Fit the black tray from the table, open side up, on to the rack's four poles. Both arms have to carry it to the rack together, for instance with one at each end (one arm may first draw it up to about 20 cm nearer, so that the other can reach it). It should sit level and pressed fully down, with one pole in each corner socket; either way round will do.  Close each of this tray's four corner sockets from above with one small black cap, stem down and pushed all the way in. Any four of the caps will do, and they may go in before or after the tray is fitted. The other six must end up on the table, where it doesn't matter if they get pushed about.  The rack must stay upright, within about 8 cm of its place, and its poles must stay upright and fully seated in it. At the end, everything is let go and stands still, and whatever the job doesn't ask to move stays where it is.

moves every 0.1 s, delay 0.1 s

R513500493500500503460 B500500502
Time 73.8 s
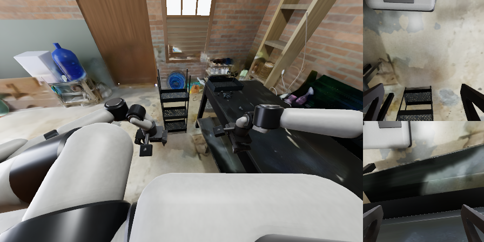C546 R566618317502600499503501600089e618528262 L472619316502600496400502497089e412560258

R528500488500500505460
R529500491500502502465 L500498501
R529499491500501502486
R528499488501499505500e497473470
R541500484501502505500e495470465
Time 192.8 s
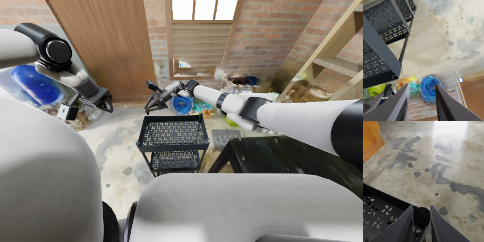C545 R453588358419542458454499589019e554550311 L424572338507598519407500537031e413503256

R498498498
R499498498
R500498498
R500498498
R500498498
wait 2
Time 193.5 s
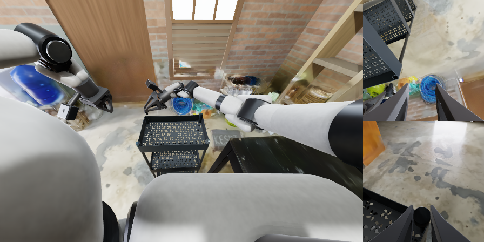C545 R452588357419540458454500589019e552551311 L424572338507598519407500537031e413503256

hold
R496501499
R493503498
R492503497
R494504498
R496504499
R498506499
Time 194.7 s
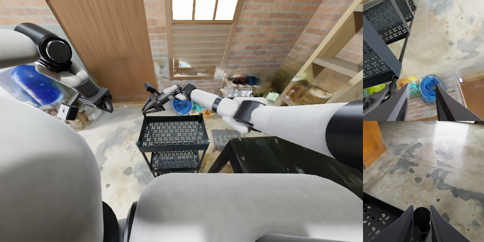C545 R450590356419538456453500588019e550552311 L424572338507598519407500537031e413503256

R499502501
hold
hold
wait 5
R501501501
R501503501
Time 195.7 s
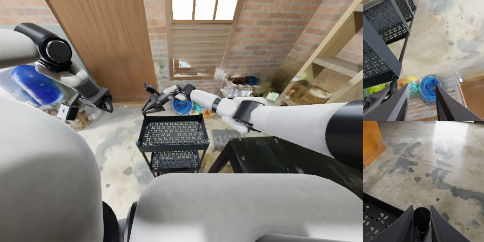C545 R449591356419539457453500588019e550553311 L424572338507598519407500537031e413503256

R501507501
R500509500
R500509499
R500507499
R500505500
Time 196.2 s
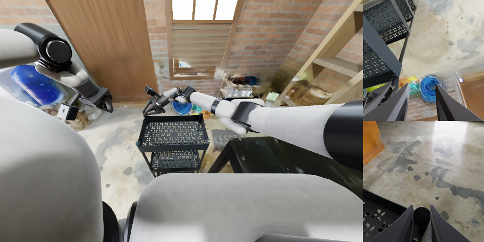C545 R450595357418539458454500589019e548554311 L424572338507598519407500537031e413503256

R500504500
R500505499
R500505499
R501506499
R502506498
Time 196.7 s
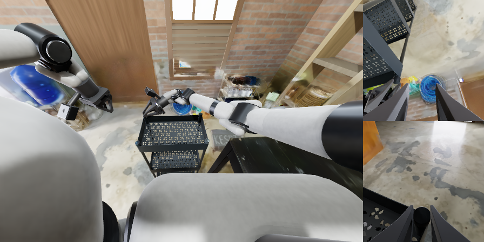C545 R449596357418539458454498589019e547554311 L424572338507598519407500537031e413503256

R503506498
R503505499
R503505499
R503505498
R503505498
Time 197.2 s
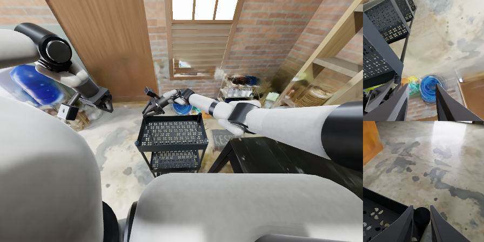C545 R448596357418538458454498589019e547555311 L424572338507598519407500537031e413503256

R503504499
R503504499
R503504499
R503504499500500499520
R502504499500500499520
R502504499500500499517
R499498500
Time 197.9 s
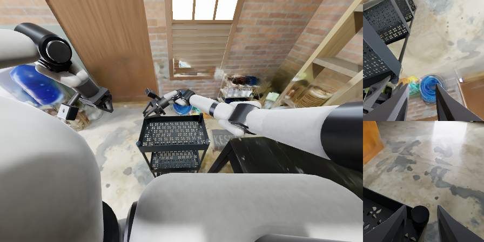C545 R450598357418539458454499589035e547555310 L424572338507598519407500537031e413503256

R498496500
R499497500
hold
R499484500
R499469500
R499459502
R500460503
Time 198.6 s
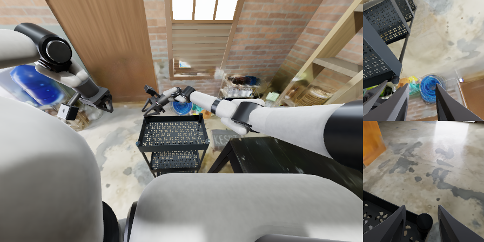C545 R449591356419539457453500588036e549553311 L424572338507598519407500537031e413503256

R502479502
R502494502
R501502502
R501502502
hold
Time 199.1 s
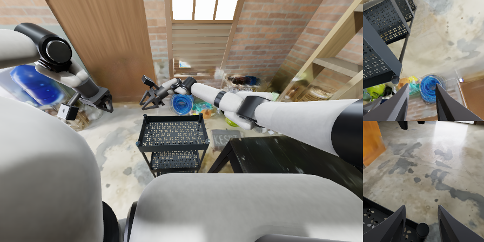C545 R449583356419539457453499588036e552549312 L424572338507598519407500537031e413503256

hold
hold
hold
hold
hold
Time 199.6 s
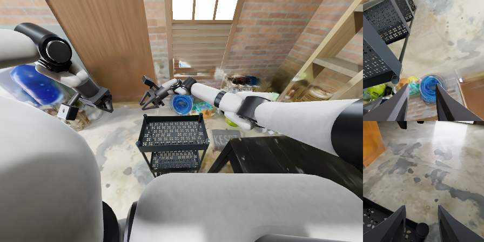C545 R449583356419539457453499588036e552549312 L424572338507598519407500537031e413503256

hold
hold
hold
hold
hold
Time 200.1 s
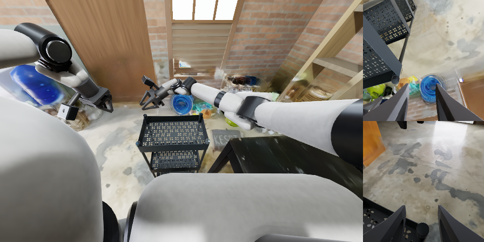C545 R449583356419539457453499588036e552549312 L424572338507598519407500537031e413503256

done
